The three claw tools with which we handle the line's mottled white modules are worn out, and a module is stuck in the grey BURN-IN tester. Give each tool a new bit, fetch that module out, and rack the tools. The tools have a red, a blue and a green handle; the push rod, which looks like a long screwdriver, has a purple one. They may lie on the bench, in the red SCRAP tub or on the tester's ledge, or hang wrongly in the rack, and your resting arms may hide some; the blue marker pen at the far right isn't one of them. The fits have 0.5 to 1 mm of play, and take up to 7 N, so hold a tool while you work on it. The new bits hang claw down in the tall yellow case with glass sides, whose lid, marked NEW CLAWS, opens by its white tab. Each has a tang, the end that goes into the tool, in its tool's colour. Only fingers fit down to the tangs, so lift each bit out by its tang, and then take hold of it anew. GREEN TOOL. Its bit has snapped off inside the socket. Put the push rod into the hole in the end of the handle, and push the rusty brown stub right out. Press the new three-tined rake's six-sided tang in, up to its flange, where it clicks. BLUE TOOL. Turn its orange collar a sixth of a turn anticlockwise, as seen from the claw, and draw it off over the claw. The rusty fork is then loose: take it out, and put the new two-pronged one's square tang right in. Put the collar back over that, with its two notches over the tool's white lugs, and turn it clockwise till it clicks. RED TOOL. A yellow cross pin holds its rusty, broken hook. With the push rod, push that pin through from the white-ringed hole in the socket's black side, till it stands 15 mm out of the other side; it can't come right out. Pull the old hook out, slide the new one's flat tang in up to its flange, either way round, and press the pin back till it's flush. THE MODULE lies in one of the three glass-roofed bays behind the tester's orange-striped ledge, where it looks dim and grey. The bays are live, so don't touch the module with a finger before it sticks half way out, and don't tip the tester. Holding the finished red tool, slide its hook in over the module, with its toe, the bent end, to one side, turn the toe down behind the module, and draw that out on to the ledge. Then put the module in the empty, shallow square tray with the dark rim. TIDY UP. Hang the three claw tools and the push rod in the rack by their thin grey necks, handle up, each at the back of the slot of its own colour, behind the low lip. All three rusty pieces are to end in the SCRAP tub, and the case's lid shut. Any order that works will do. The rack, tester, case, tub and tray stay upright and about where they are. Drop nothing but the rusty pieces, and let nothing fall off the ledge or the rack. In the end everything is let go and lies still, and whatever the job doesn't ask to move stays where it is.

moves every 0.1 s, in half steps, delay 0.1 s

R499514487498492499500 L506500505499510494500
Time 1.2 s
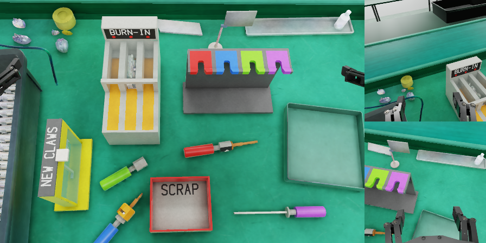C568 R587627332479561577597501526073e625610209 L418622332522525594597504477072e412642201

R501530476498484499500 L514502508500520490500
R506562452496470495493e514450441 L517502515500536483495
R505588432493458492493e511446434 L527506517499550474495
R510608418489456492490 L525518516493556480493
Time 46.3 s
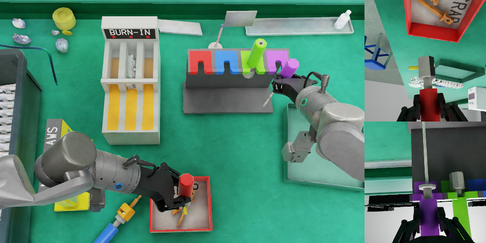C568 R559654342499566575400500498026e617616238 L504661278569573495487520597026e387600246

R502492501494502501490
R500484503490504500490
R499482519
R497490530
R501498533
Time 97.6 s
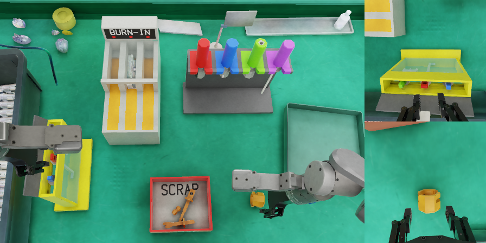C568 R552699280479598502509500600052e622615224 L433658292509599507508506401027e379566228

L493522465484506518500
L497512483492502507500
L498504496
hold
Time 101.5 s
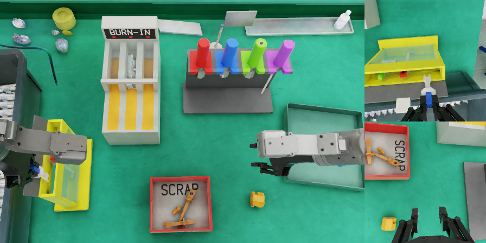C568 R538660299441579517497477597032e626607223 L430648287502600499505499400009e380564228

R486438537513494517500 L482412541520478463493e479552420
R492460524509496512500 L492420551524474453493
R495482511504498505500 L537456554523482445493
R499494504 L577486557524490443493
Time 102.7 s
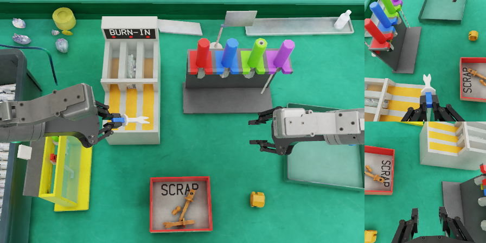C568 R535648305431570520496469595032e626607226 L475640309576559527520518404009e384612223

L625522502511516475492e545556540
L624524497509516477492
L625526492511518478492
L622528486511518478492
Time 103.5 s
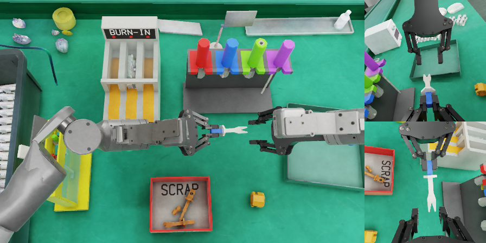C568 R535648305431570520496469595032e626605226 L521650307594530515505531405009e404633236

L516504502
L504502501
hold
hold
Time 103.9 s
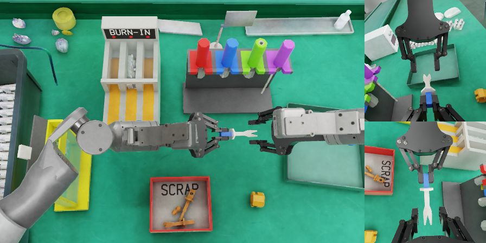C568 R535648305431570520496469595032e626606226 L525651306595528513504531405009e407635238

R487508501
R479512502500502500500
R477510501
R483510500
R486510502
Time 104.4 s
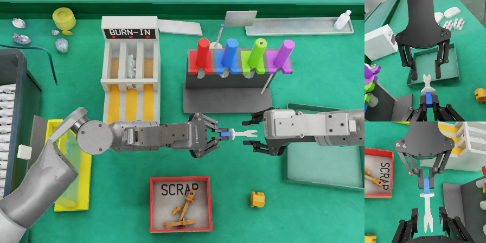C568 R532650306432570521497469595032e625608227 L525651306595528513503531405009e407635238

R488510503
R489510505
R490508503
R493508502
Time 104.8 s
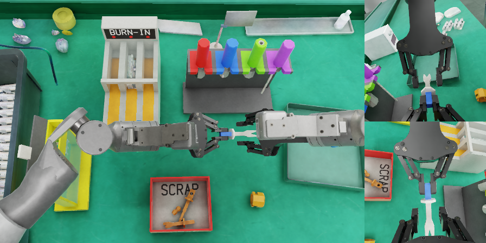C568 R530652306432570520496469595032e624610228 L525651306595528513504531405009e407635238

R492510504
R495506504500500500469
R497502500500500500469
R500500500500500500482
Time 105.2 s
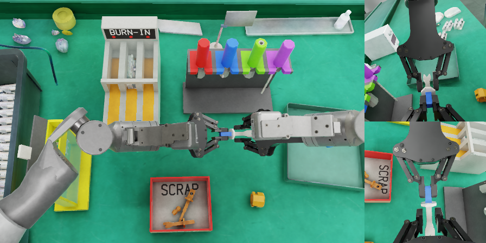C568 R529653306432570520496469595008e623611229 L525651306595528513504531405009e407635238

R500500500500500500494
R500502500500502500494
R500502500500502500494
hold
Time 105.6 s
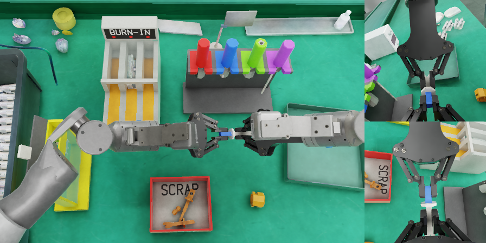C568 R529653306432570521497469595008e623611229 L525651306595528513504531405009e407635238

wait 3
L500498500500500500522
L500498500500500500522
L500500500500500500518
hold
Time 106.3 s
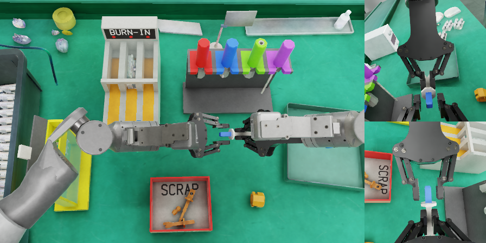C568 R529653306432570521497469595008e623611229 L525651306595528513503531405027e407635238

hold
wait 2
L471490496
L442482492
L432488505515502513500
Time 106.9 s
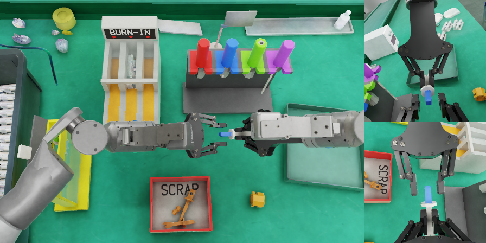C568 R529653306432570521497469595008e623611229 L521650306595527512503531405030e405633237

L438496517529506524500
R532500501 L449494529542510534500
R562500501 L454498536549510538500e469450529
R568502505 L468496534549512538500e476452532
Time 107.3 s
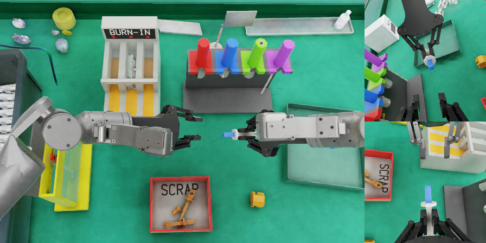C568 R532653306431570521497468595008e624609227 L509649310589542516491552415030e397626237

R555504503 L471500533549512541500
R530502500 L481496533549514541500
R512502501 L485498531548514540500
L492496531546512539500
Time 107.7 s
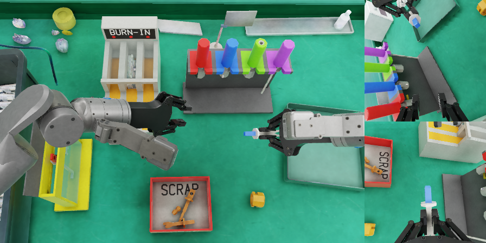C568 R541653306432570521497469595008e627604224 L503650317575560528466572440030e395619243

L497498530546512539500
L506496532549514538500e510476537
L512498531548514540500e513478539
L517498530548514540500
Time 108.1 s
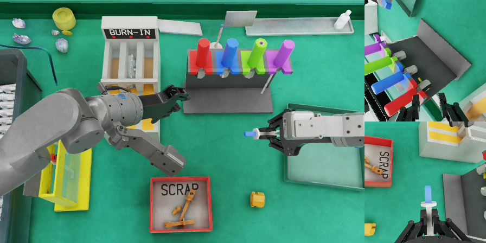C568 R541653306432570521497469595008e627604224 L502650325559567545440574470030e396615249

L524498528546514539500
L531500528546512539500
L535500530546512539500
L540504530545514540505e545488550
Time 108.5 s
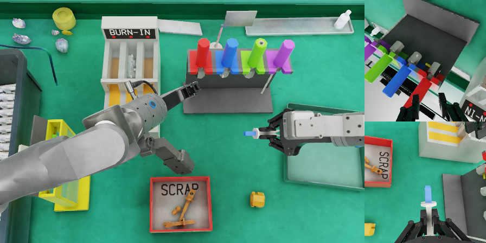C568 R541653307432570521497469595008e627604224 L506649332544562564418558500030e403614258

L544504532545514540505e551484552
L551502532548512540500
L555504530548512540500
L557506524540512537500
